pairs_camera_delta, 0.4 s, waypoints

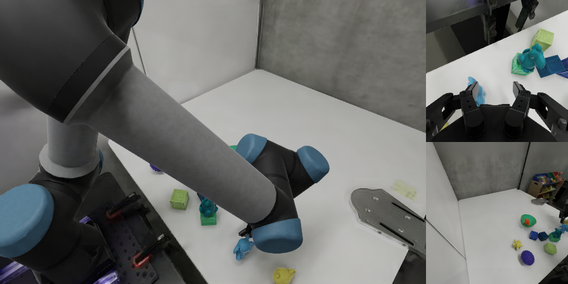R 80 232 622, -47 66 59, -19 -72 67, 62. Camera 728, -5 -73 -68

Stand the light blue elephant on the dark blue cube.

position x=+8 y=+21 z=-38 rotation rx=+3.2 ry=+14.1 rz=-26.8 grip=-1
